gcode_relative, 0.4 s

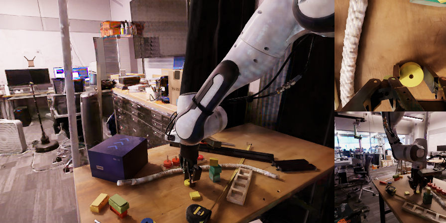R 562 -30 12, 0 0 -100, -93 36 1, 36. Camera 133 471 469, 71 -66 -26, -68 -73 -3

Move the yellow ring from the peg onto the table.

G91 G1 X0.2 Y0.0 Z1.1 A0.0 B0.0 C0.0 S49.2
